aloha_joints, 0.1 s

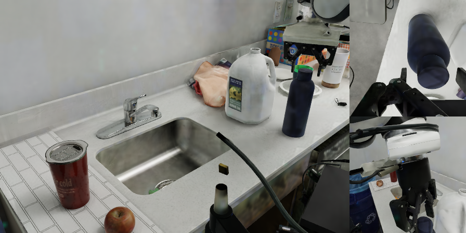R joints -16 -32 -18 -154 -27 129 68, 311 -260 216, 2 -24 -97, 100 10 -1, 70. Camera 116 714 550, 50 -72 -47, -82 -57 0
[-0.286, -0.550, -0.315, -2.682, -0.470, 2.249, 1.191, 0.80]

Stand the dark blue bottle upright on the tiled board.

[-0.297, -0.532, -0.316, -2.693, -0.490, 2.286, 1.203, 0.80]
